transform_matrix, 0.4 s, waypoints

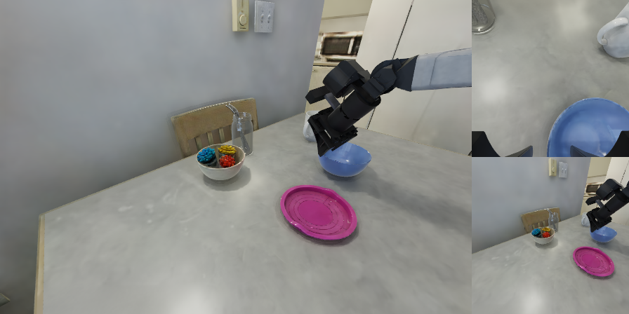R 583 -59 93, 54 -26 -80, -24 -96 15, 45. Camera 384 461 374, 66 -54 -52, -65 -76 -2
matrix: 0.808 -0.241 0.537 0.583 -0.116 -0.960 -0.256 -0.059 0.577 0.145 -0.803 0.093; gripper: 0.045

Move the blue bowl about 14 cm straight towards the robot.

matrix: 0.837 -0.218 0.502 0.579 -0.108 -0.965 -0.239 -0.059 0.537 0.146 -0.831 0.068
